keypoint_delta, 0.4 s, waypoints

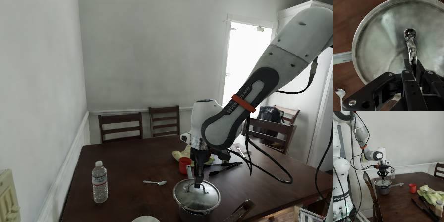R 138 430 578, 0 100 0, -12 0 -99, 12. Camera 590, 1 22 98, 100 -3 0

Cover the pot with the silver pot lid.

R498517501500500488503500512
